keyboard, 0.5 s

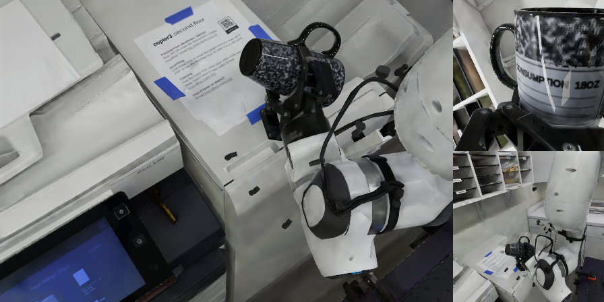R 95 654 512, -20 -4 98, -52 85 -7, 83. Camera 780, 0 88 48, 100 0 0

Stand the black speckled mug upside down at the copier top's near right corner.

> d32 f12 w3 k1 e3 j34 x41
